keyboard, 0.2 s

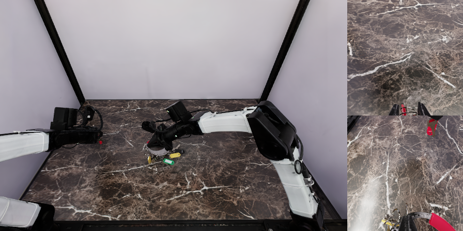R -98 565 469, -83 55 -9, -9 3 100, 2. L -331 556 522, 23 68 70, 97 -15 -17, 19. Camera 656, 0 65 76, 100 0 0

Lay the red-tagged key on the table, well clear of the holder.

R> a5 f8 w2 l2 x2 L> a22 f7 w6 k2 q3 j2 x1
